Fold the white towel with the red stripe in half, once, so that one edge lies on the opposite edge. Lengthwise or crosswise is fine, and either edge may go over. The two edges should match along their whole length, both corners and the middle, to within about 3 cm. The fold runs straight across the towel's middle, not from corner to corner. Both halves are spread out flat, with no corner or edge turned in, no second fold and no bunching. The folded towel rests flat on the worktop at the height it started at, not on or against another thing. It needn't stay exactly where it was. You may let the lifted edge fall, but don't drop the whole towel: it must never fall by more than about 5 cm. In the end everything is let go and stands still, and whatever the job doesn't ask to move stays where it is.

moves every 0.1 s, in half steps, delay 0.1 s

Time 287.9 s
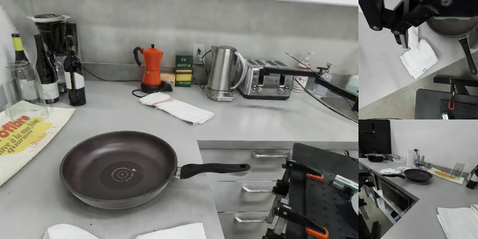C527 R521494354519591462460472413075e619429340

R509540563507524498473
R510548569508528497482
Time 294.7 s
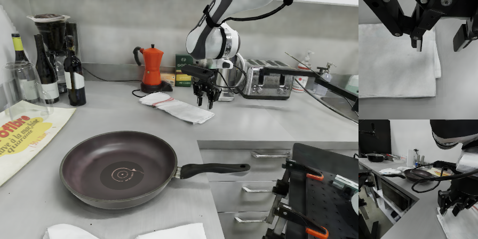C527 R535600479501600499429502571048e572468390

hold
hold
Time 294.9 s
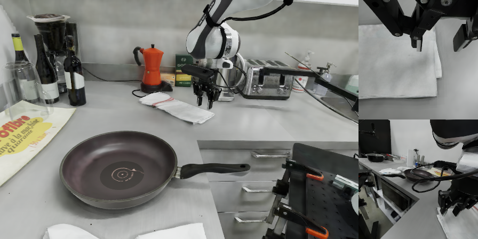C527 R535600479501600499430501572048e572468390

hold
hold
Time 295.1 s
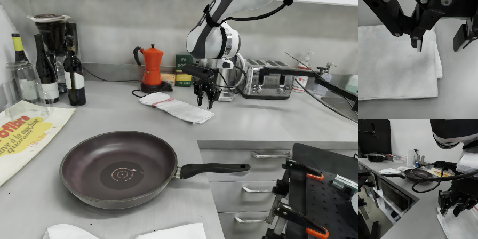C527 R535600480501600499431501572048e572468390

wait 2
R503524503
R507542504500498500500
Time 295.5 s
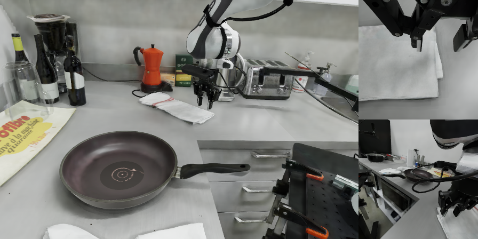C527 R535601480500600499431501572048e572469390

R509556505
R509556505500494500500
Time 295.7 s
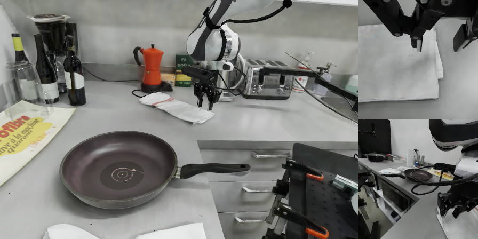C527 R536604480501600500431501573048e571470391

R505548504499494502500
R500534503500492503500
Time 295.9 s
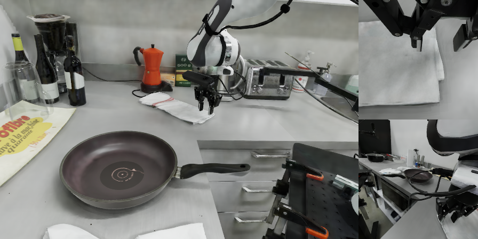C527 R537608480502600500432501573048e570473392

R497526503499492504500
R494520500499492504500
